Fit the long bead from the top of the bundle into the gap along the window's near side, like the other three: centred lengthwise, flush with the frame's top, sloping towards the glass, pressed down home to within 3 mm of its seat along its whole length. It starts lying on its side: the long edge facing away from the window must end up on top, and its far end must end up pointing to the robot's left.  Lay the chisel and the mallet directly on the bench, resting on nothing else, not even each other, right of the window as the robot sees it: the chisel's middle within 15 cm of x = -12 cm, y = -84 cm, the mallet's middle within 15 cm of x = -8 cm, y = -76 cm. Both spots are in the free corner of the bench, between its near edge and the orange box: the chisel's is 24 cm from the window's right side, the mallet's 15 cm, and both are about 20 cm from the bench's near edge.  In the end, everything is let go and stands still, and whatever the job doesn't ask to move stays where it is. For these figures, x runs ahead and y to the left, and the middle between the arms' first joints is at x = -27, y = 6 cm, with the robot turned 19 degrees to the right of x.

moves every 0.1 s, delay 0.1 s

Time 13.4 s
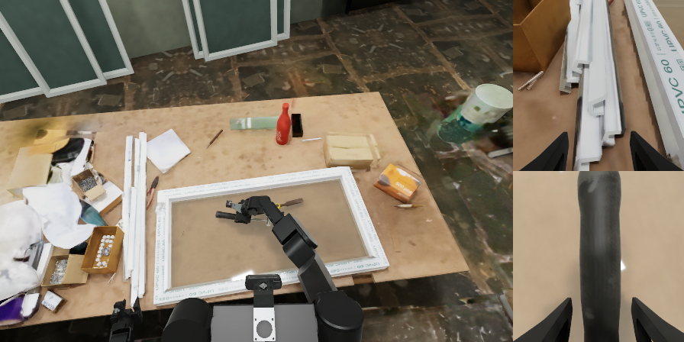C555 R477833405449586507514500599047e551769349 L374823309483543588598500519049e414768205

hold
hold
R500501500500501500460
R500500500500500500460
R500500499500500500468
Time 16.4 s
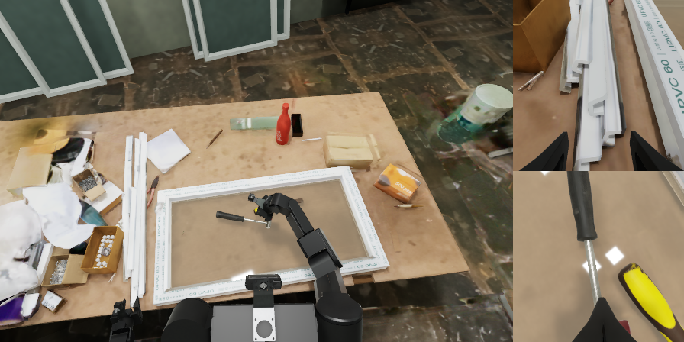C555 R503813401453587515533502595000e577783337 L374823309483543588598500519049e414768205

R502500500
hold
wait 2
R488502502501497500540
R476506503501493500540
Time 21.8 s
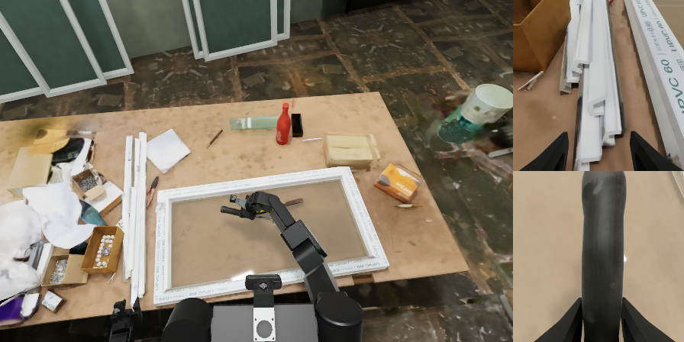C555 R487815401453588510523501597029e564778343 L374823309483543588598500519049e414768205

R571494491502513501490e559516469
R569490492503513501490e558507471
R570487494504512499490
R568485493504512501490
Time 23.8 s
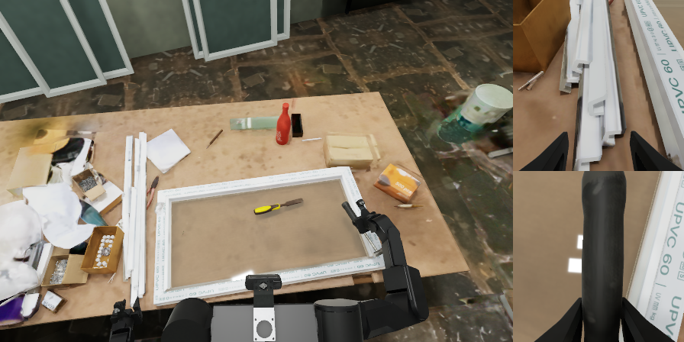C555 R619813390478586546591501542029e636765292 L374823309483543588598500519049e414768205

R580501488499515498490
R578505488499515498490
R577509490499515499490
R557524495501511499490
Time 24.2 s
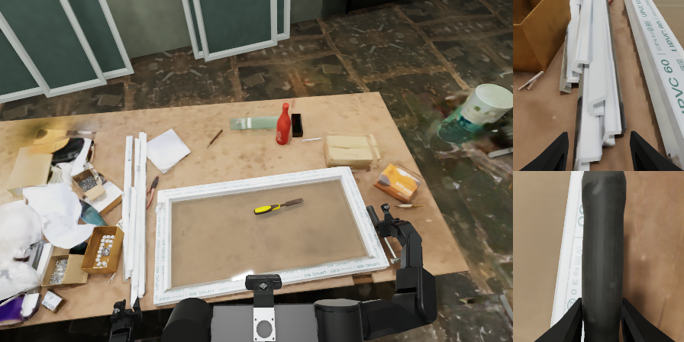C555 R645818387486587547597502526029e638760291 L374823309483543588598500519049e414768205

R539540496500509499490
R516546494498505501490
R500544497498502502490
R499528500
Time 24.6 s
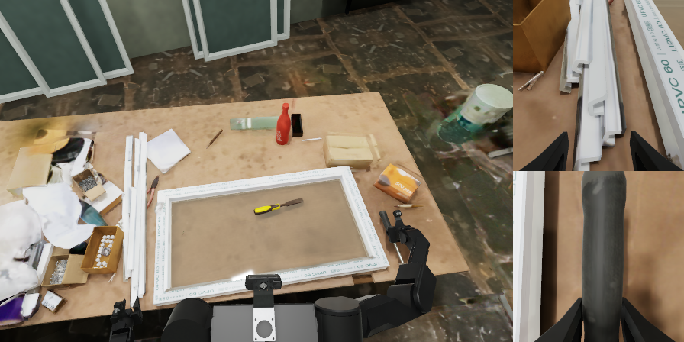C555 R659832386492587549599500516029e636761297 L374823309483543588598500519049e414768205

R504514502
R505507501
R505503500
R504499501
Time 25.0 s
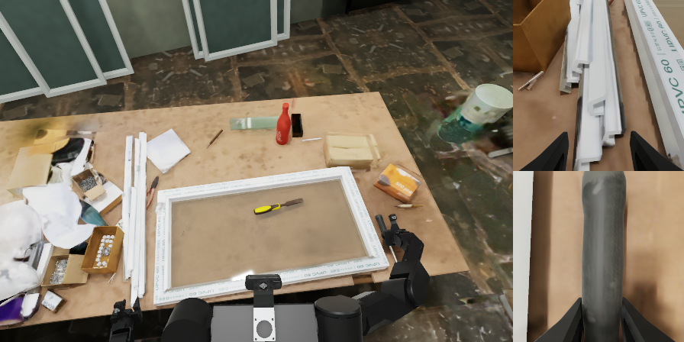C555 R658840386491587549599501516029e634762302 L374823309483543588598500519049e414768205

R502499501
R500498501
R500498501
R500498502
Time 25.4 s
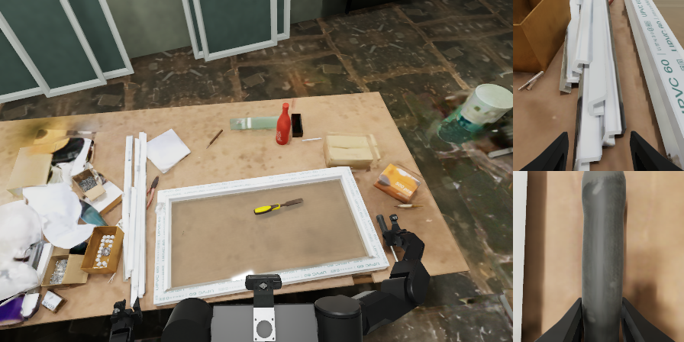C555 R659840386492587549599500516029e633762303 L374823309483543588598500519049e414768205

R500498501
R500498502
R500498501
hold
R500498501500500500522
R500498500500500500522
R500497501500500500519
R500497500
R501485495
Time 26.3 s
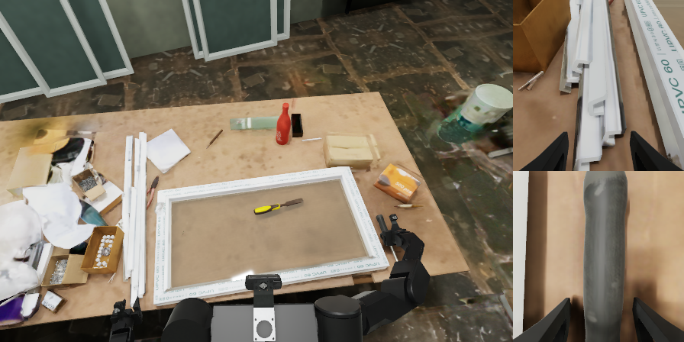C555 R659840386492587549599500516049e634762302 L374823309483543588598500519049e414768205

R501474491
R504456482501498498500
R507443477501498497500
R483445493503490496500
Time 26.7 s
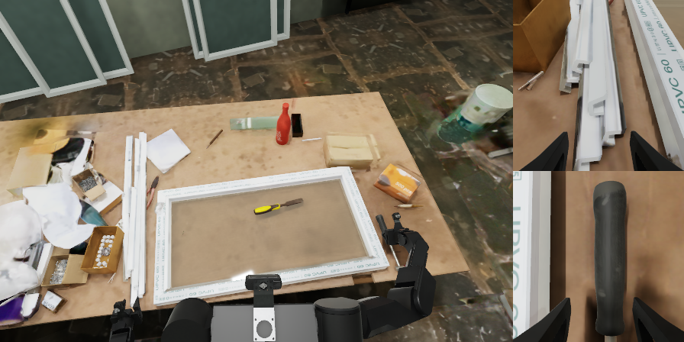C555 R658829382490587548599503515049e637761293 L374823309483543588598500519049e414768205

R458455509504483496500
R437476522504480499500
R433489524503479498500
R432498526502479499500
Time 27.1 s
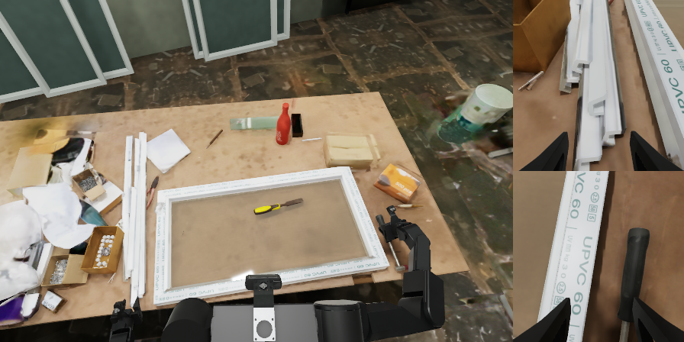C555 R645813385485586550594497534049e640757287 L374823309483543588598500519049e414768205

R428497529503479500500
R432495529503480499500
R433495527503480499500
R433495528503480500500
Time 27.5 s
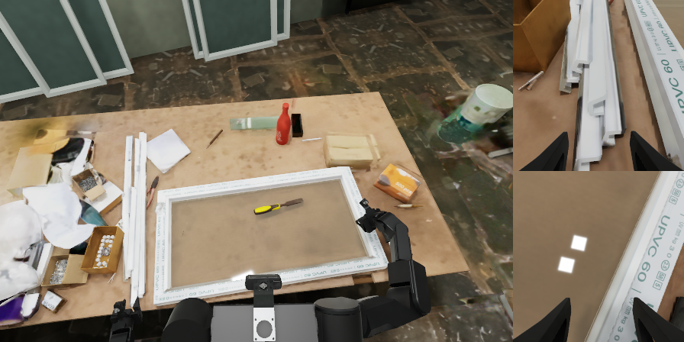C555 R619812395473584546581494559049e635762297 L374823309483543588598500519049e414768205

R433496527502480500500
R435498526502481499500
R436501524502481499500
R436506518501480499500
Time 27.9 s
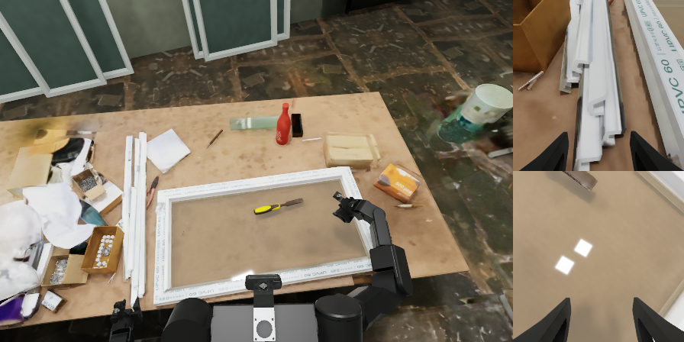C555 R592809405462583541559488580049e627765312 L374823309483543588598500519049e414768205

R435508514501480499500
R435511510501480499500
R434512508501479498500
R434512508501479498500
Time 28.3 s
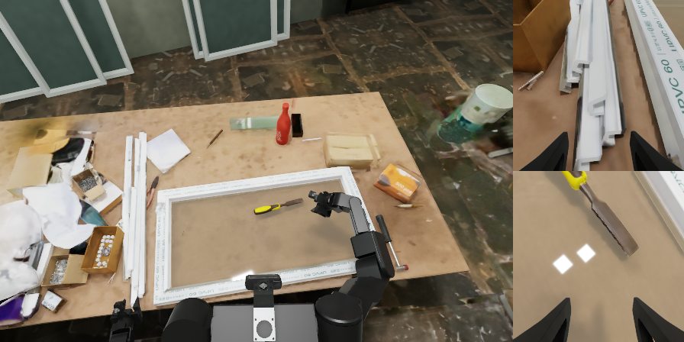C555 R566811409453583531532483593049e615767326 L374823309483543588598500519049e414768205

R433510509501479499500
R434510508501479499500
R434511508501479498500
R442511506500481498500
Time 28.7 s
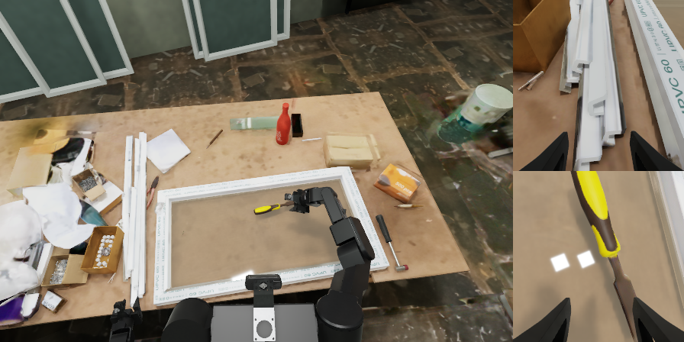C555 R539814412447583519501478598049e600764341 L374823309483543588598500519049e414768205

R450510505500484498500
R468510504500489497500
R478510503499493497500
R491508502499497497500
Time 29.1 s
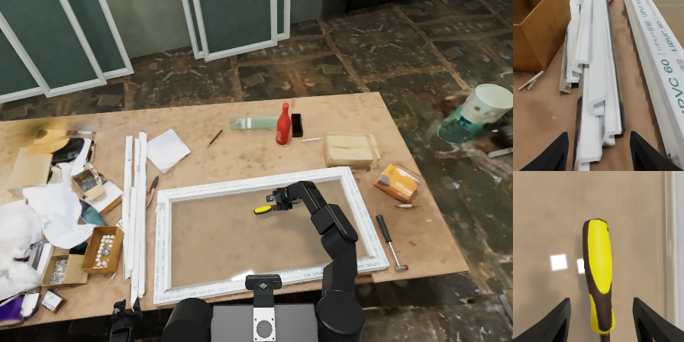C555 R520816413445583508478476595049e585757352 L374823309483543588598500519049e414768205

R498505501
R502504500
R502504500
R502503500
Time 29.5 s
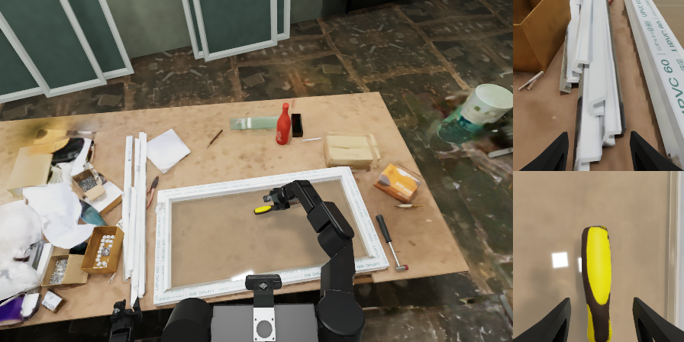C555 R518817414446584507476477594049e582755354 L374823309483543588598500519049e414768205

R501503499
R500502499
hold
hold
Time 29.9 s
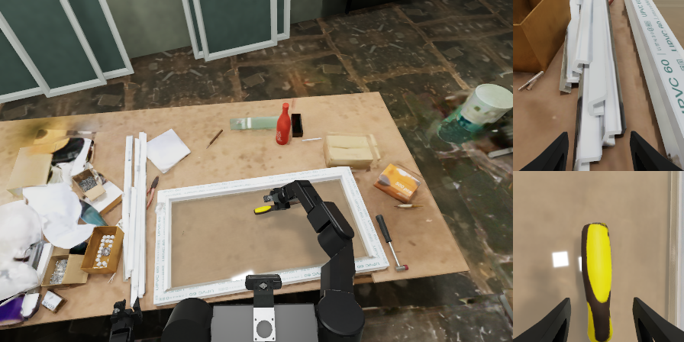C555 R518818414446584507476477594049e581755354 L374823309483543588598500519049e414768205

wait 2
R496508500500498500500
R493516500500496500500
R490524499499496499500
R489523502
R492519503
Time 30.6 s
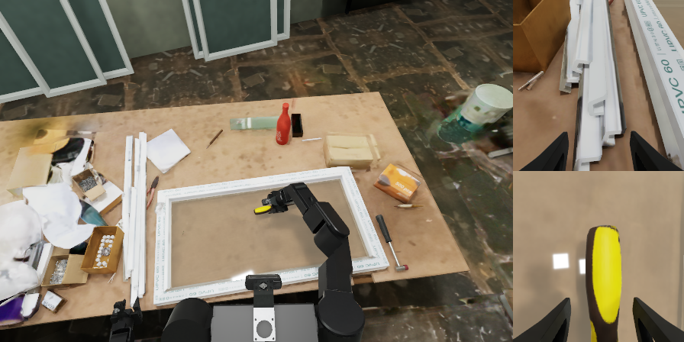C555 R515825413445583504473477593049e577755355 L374823309483543588598500519049e414768205

R494517503
R497513503
R497510502
R499503502
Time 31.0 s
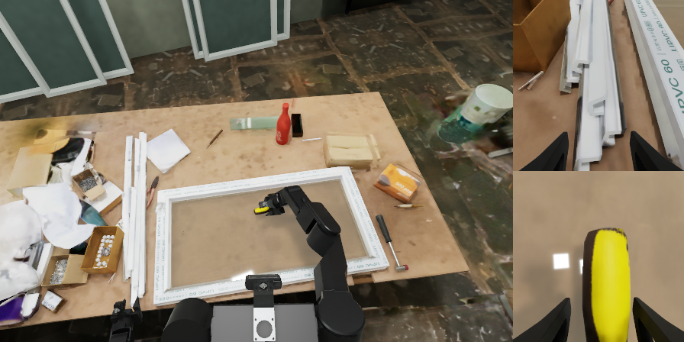C555 R512832414445584504473478594049e570755356 L374823309483543588598500519049e414768205

hold
hold
hold
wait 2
R499499501500499500460
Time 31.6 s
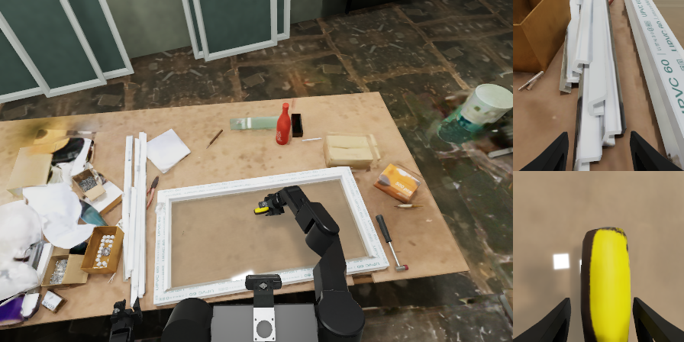C555 R512832414445584504473478594049e568755357 L374823309483543588598500519049e414768205

R499499501500499500460
R499499501500500499465
R499499501500500500467
R499498501500500501467
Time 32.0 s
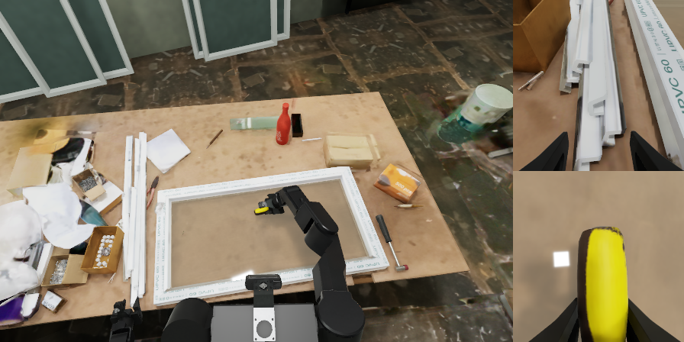C555 R512833414447584504472478593033e567754357 L374823309483543588598500519049e414768205

R499499500500500501467
hold
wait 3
R501486499
R502474498
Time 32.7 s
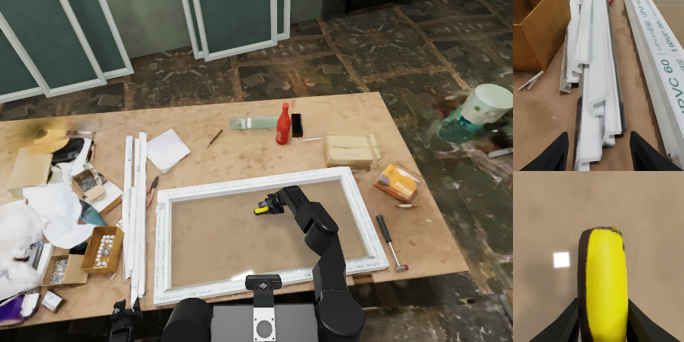C555 R512832414447585503472479594033e569754356 L374823309483543588598500519049e414768205

R512455496502502502490
R526445496503505501490
R545457491504510503490
R557477487504515502490
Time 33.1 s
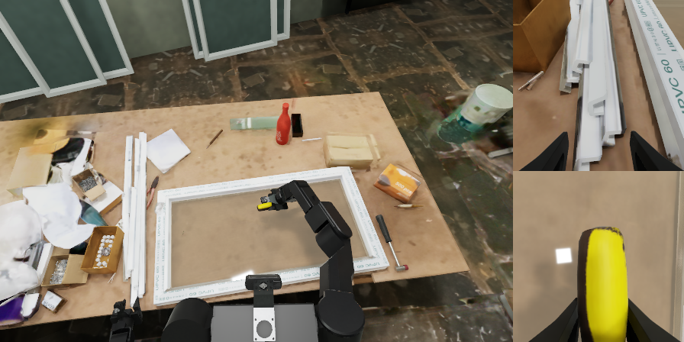C555 R518816413449586508478478595033e583756352 L374823309483543588598500519049e414768205

R566497478501517501490
R570501478501517499490
R568493483504517499490
R567488486505518499490
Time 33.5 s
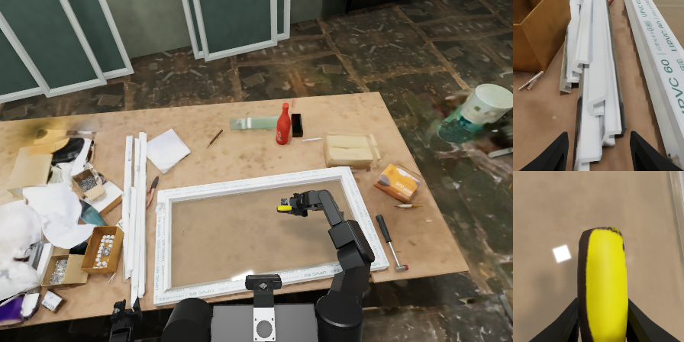C555 R543814406453586520501478598033e604767335 L374823309483543588598500519049e414768205

R567489484504518499490e546498454
R568492482503517499490e543494454
R570496479502517497490
R570495480502518498490
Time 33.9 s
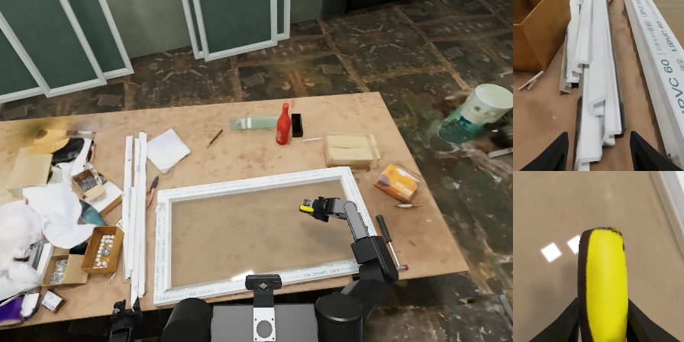C555 R569811402460585535527474593033e621767319 L374823309483543588598500519049e414768205

R568494480503517498490
R569494481503518497490
R569497480502518497490
R568499480502517498490
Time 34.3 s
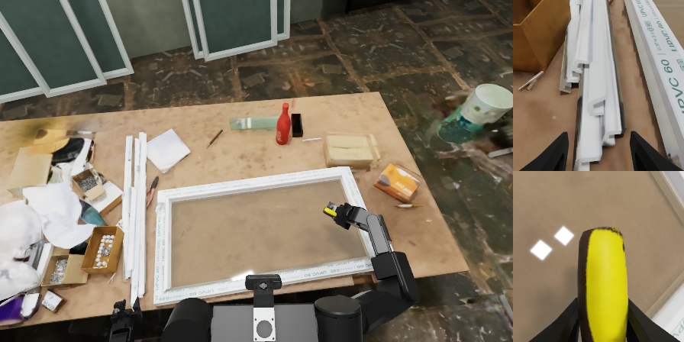C555 R596810397473584547550470581033e632764303 L374823309483543588598500519049e414768205

R569501480501518498490
R571501480501519498490
R573502480501519498490
R576505479500520497490
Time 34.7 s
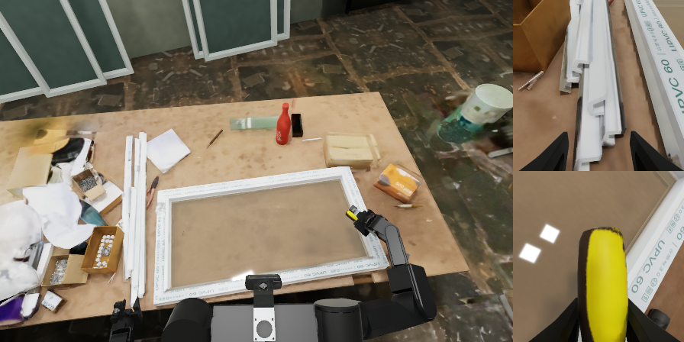C555 R620811391486582555568468566033e639759291 L374823309483543588598500519049e414768205

R577505479500520497490
R575504479500520498490
R577503478500521498490
R578502478500521498490
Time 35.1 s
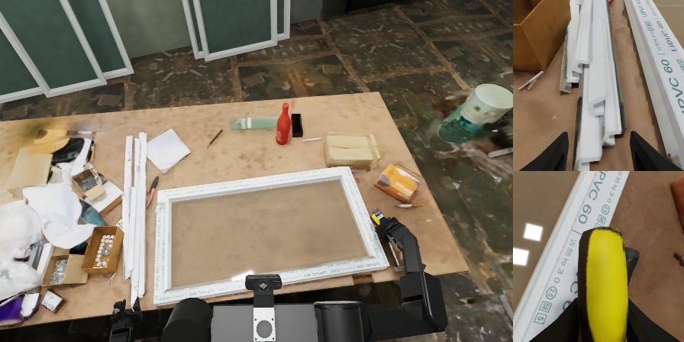C555 R646813386502582558582466545033e642755284 L374823309483543588598500519049e414768205

R576508480500520498490
R575513483500520498490
R558531494499514498490
R538544508500509499490
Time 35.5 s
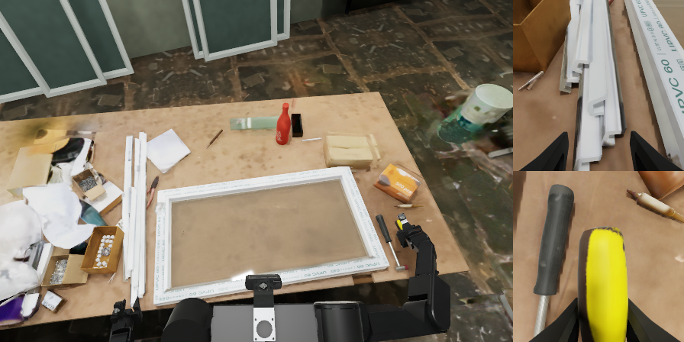C555 R674817381519580557589462524033e642754285 L374823309483543588598500519049e414768205

R513551511499505503490
R505549505497503503490
R511531499497503501490
R513518499498504500490
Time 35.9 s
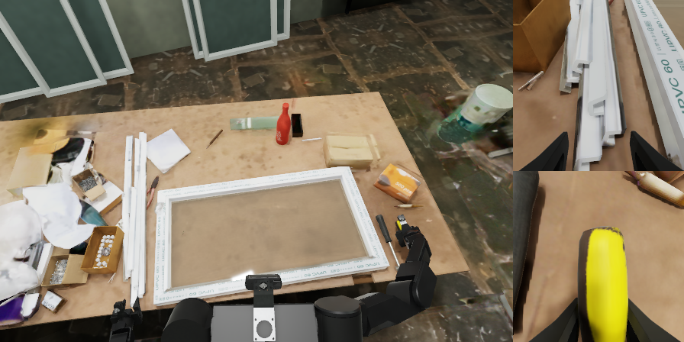C555 R678834387519580557591463521033e636759300 L374823309483543588598500519049e414768205

R511511496499503500490
R506510494
R501508495
R501504497
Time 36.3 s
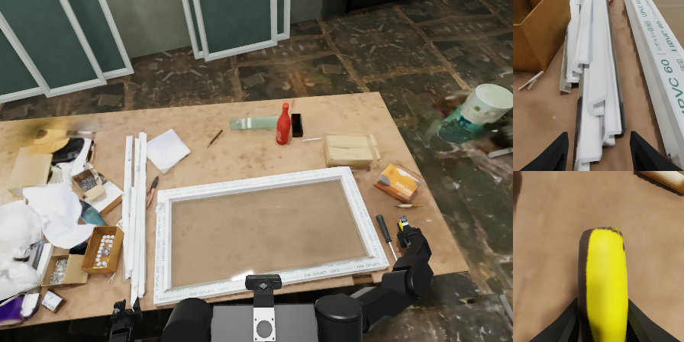C555 R681838387521580556591463518033e634758307 L374823309483543588598500519049e414768205

hold
R502500499
hold
hold
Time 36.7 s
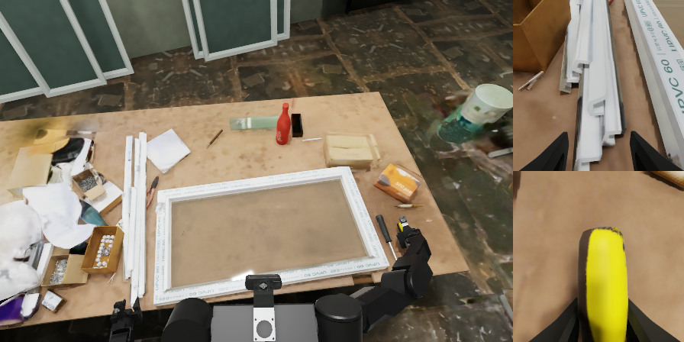C555 R682838386521580556591463518033e633758308 L374823309483543588598500519049e414768205

R500499500499500499517 L498502507
R500498500499500499517 L497503513
R500497501501499500516 L494505523
R500496500 L493504536
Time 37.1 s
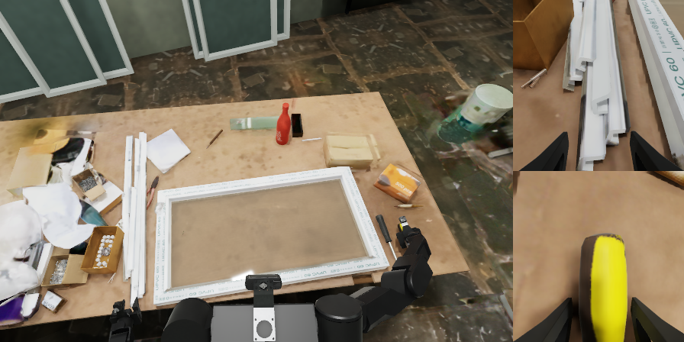C555 R682838387522580555591463518047e634758307 L372824309481544588598500521049e414769206

R499489493 L493505542
R494480490 L492507541501502500500
R493463481500498497500 L492511538
R491449479501498497500 L491513536
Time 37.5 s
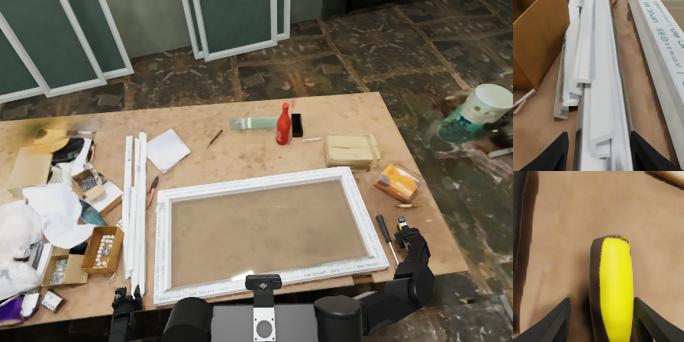C555 R679835383521582554592466517049e636759299 L370826323483543588598499519049e408776216

R477441489502496500500 L493515529
R466441496502497504500 L495516523
R454450508503498508500 L496514516
R449459512501499511500 L496510514
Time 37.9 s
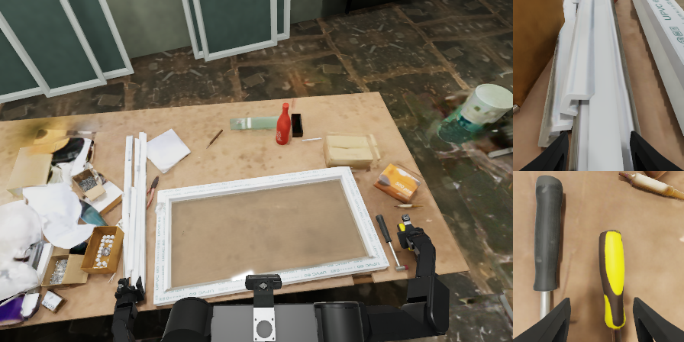C555 R670817378517583553595471515049e642756281 L368832332483544588598499519049e405781225

R446465517501501513500 L496504510
R446468518502501513500 L497500508
R448477517502500513500 L499497506
R456477516502500511500 L499497506
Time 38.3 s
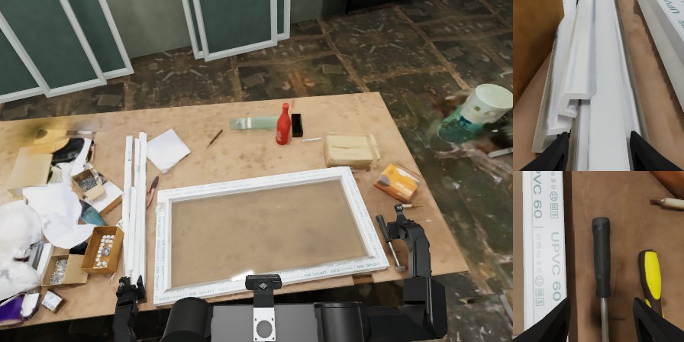C555 R652805382504586551599489511049e641758280 L367835334483544588598499520049e405782227

R469480512502500508500 L499497506
R475484510502500506500 L499497505
R485492504501500503500 L499499503
R491495502
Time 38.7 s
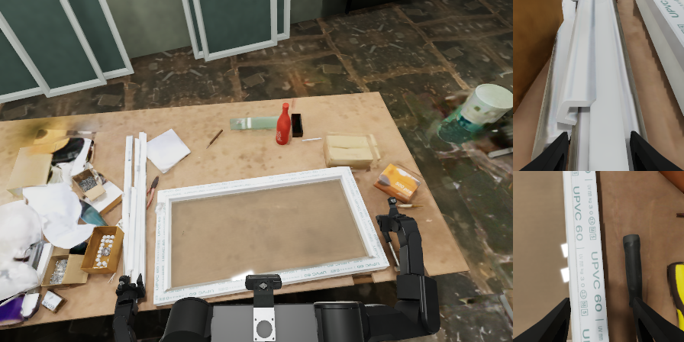C555 R641799386496586551600499509049e639761282 L367834335483544588598499519049e404782228

R496498500
R497499499
R497499499
R497499499
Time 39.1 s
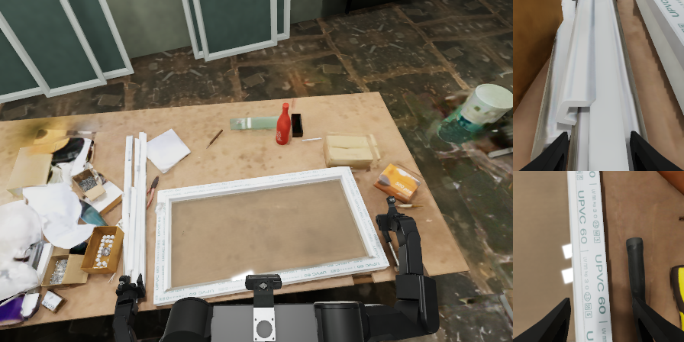C555 R640798386496585552600500509049e639762283 L367834335483544588598500519049e404782228

R498500499
hold
hold
hold
L502499500500500500460
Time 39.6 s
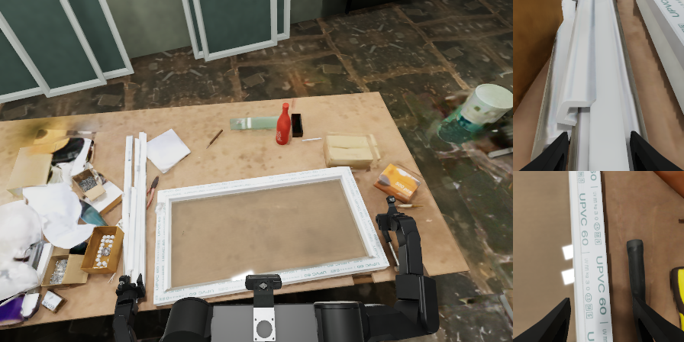C555 R640797386495585553600499509049e639762283 L367834335483544588598500519049e404782228

L504499501500500500460
L504498501500500500465
L503499500500500500473
L503500500500500500473
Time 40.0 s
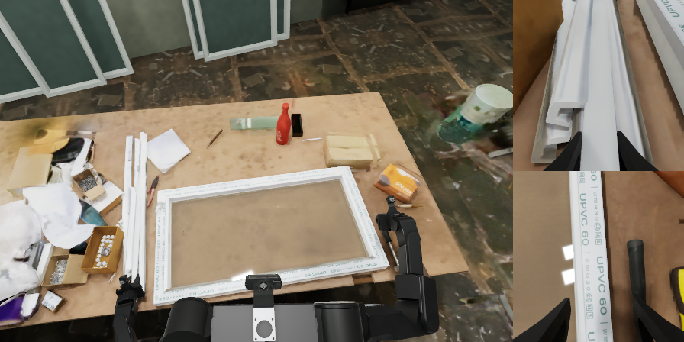C555 R640797386495585553600500509049e639762283 L367834335483544588598500519027e404782228

L503500500500500500473
L503500499
L503500499
L503500499
L502499500
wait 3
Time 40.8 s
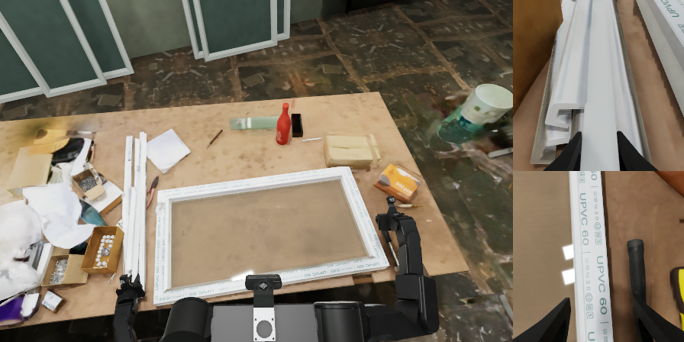C555 R640797386495585553600500510049e639762283 L367834336483544588598501519027e404782228

R492496505501501501500 L504491500500501505490
R484491510502502501500 L506482501500501510490
R468483519505502502500 L509475501499501519490
R460474525508503502500 L510476499496502527490
R453469529509502502500 L511473500496502528490
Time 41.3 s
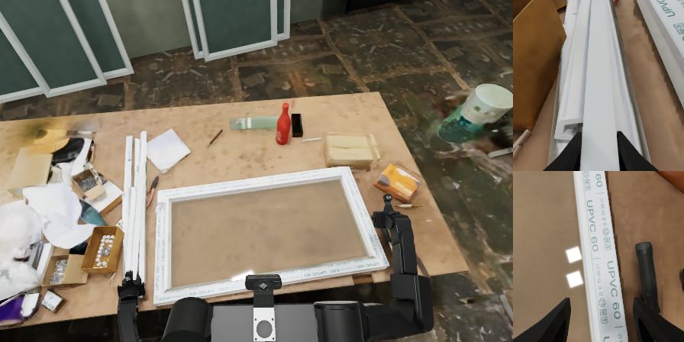C555 R633795389496584555600503503049e636766285 L368828336473544586595525517027e405782226

R451471528508502502500 L510471502496502531490
R451471529509503502500e487508530 L511472502497502531490
R451471528509503502500e487505532 L512475502497502531490
R453471527507502501500 L511478501497502531490
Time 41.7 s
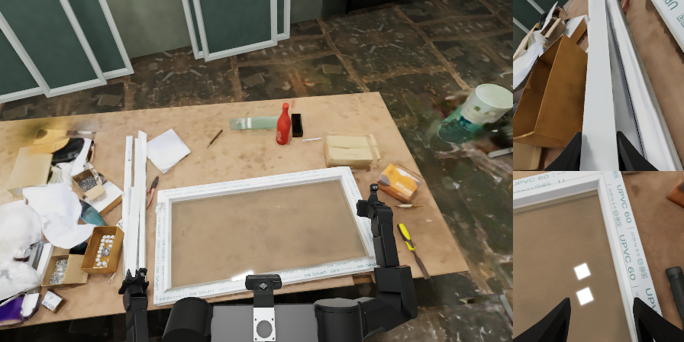C555 R616785399497578563600507496049e630772295 L369817337455534583572569511027e406781224

R451471528508502503500 L511479501499502531490
R451471528508503502500 L510481500499501531490
R452473526507503502500e480499540 L509482499499500531490
R451471527508503503500e479494541 L525479500504501526490
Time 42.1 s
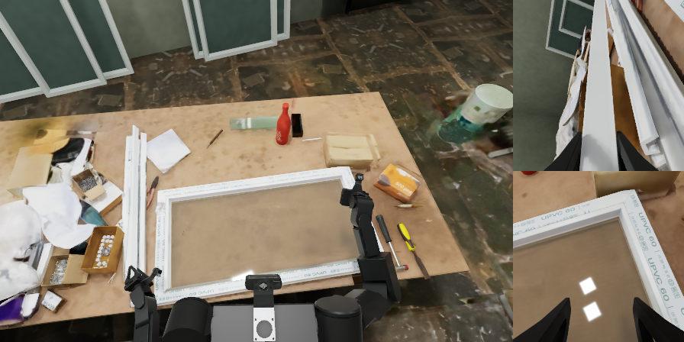C555 R598777408499572569599511489049e621775309 L373809337445512583529596505027e408782224

R455470526508503501500 L539477498510501521490
R453471527507503502500 L553476497515502516490
R452473527507503503500 L559476499517503511490
R454475527506504503500 L561481503514504507490
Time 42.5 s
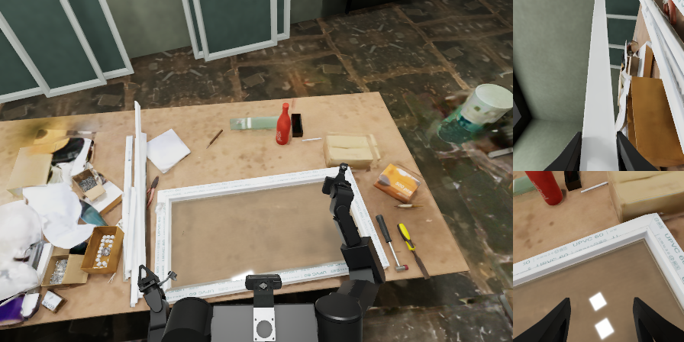C555 R580766418501565576597517485049e610775324 L389800336448484584495599516027e417787222

R457480526505505502500e469486538 L560485505511505505490
R453486522505505502500e468487534 L561493505507507504490
R451489517505504500500 L562498506505509502490
R445497512504503501500 L564499507504509503490
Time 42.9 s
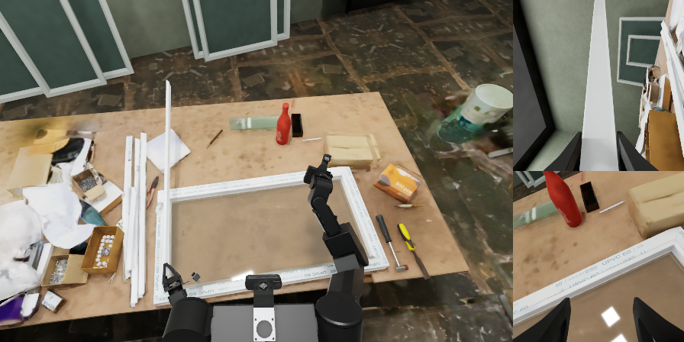C555 R562758425504558581595523479049e596772337 L414797337459470586487595526027e429794222

R445501509503504501500 L563498507504509503490
R446502508503503501500 L562499507504508501490
R447501509504503501500 L562500507504508502490
R455501508503504501500 L562502507503508502490
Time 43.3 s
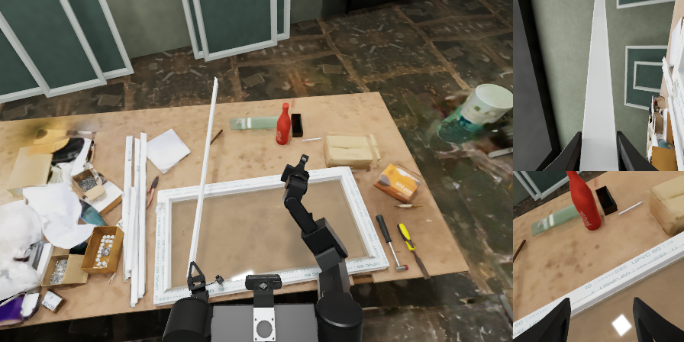C555 R540758427507553585593528476049e579774344 L440798340474466590483594531027e439798223

R460501508502503500500 L562504508502508502490
R473499507502503499500 L561503507502508502490
R480499506 L561503507503508501490
R491499505 L550501507503507501490e509510517
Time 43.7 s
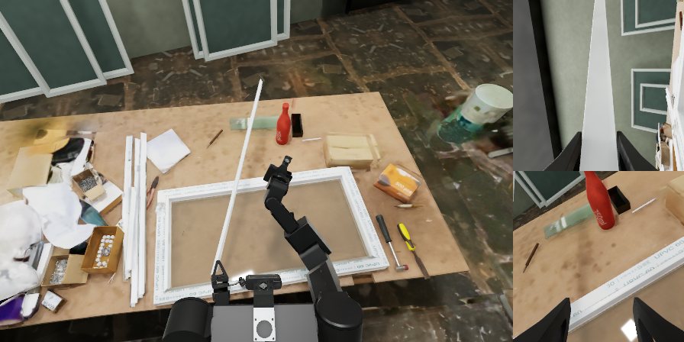C555 R525759428508551586591531473049e565774346 L465800342488463592481592534027e449801226

R499497504 L541501507502506500490e501509518
R504496504 L530499506502505501490
R504496504 L523500504502504502490
R504496504e505492505 L510500504e495504509
